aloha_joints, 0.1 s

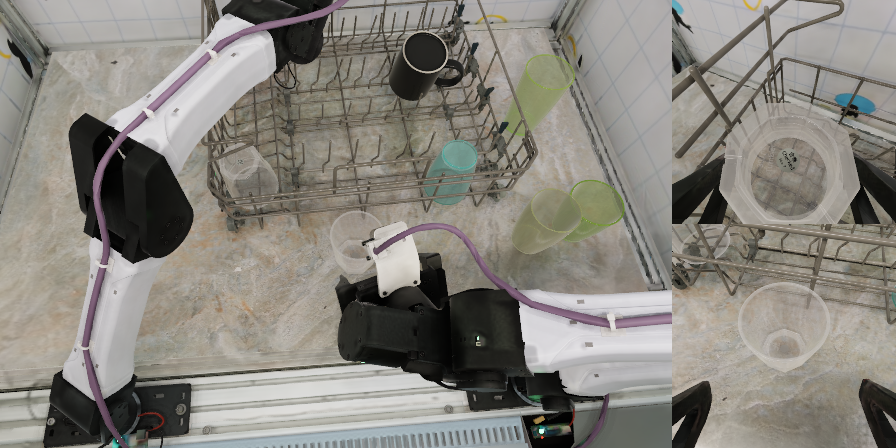R joints 82 67 38 -36 43 56, 152 -78 114, 73 21 -65, 27 -96 0, 96. L joints -36 137 134 -46 -51 -41, 549 79 211, 79 40 -47, 45 -89 0, 68. Camera -48 -4 686, 44 -4 -90, -8 -100 0
[-0.634, 2.387, 2.344, -0.800, -0.890, -0.712, 0.71, 1.429, 1.172, 0.668, -0.621, 0.754, 0.974, 1.00]

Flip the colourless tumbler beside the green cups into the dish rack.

[-0.631, 2.382, 2.330, -0.816, -0.900, -0.709, 0.49, 1.430, 1.174, 0.663, -0.632, 0.761, 0.975, 1.00]
